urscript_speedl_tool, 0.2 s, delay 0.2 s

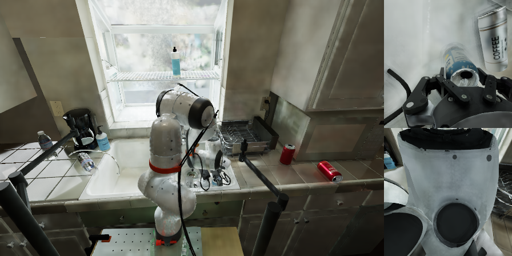R 159 840 802, 15 99 1, -25 3 97, 75. Camera 735, 0 48 88, 100 0 0

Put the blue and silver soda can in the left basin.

speedl(in_tool([0.003, -0.001, -0.038, 0.00, 0.00, 0.00]), a=5)
rq_move(61)
